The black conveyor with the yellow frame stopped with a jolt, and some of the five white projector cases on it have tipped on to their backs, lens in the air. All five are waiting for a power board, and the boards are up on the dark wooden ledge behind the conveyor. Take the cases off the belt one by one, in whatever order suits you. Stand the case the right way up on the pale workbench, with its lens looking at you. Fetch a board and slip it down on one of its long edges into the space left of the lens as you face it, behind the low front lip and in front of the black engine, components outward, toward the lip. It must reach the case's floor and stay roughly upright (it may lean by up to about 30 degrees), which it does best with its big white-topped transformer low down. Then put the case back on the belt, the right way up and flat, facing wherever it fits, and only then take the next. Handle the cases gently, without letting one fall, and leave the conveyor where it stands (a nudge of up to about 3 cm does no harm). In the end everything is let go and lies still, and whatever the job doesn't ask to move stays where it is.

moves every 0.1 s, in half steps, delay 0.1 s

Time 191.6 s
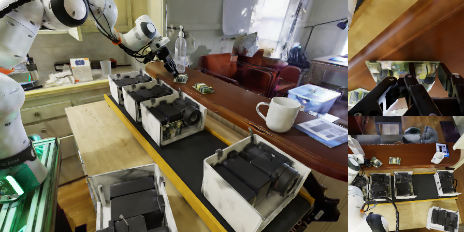C529 R508583517556582489520500598039e406504426

hold
hold
hold
hold
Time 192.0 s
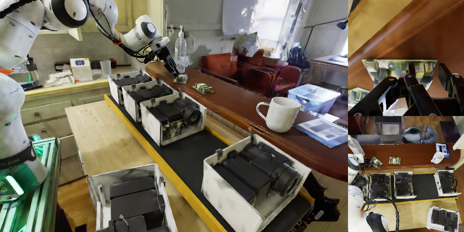C529 R509583517556582489519499598039e407504426

hold
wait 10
R497500497499502501462
R497500497499502501462
R499500499499500501464
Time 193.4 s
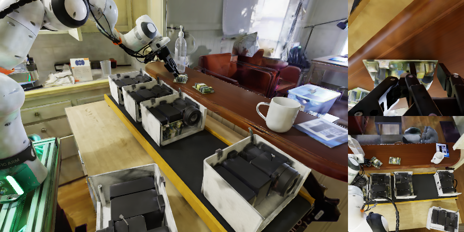C529 R509583517556582489519500598031e407504426

R499498501500500500475
R500498503500500500476
R500498503500500500476
R500498503500500500476
hold
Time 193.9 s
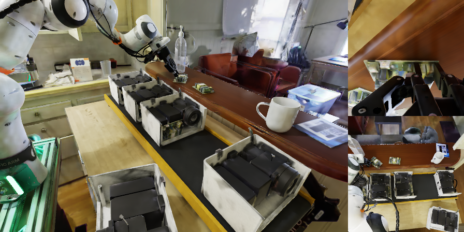C529 R508583517556582489520500598025e407504426

hold
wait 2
R496490501
R493478501
R488452495507500502490
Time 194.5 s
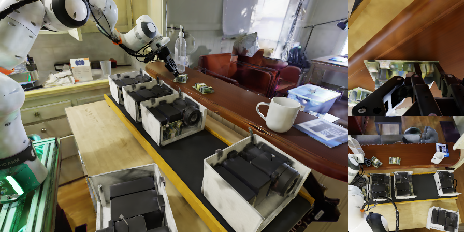C529 R509582517556582489520500598025e407504426

R485432489514498504490
R486418464539496511490
R490414441561494517490
R493418412578494524490
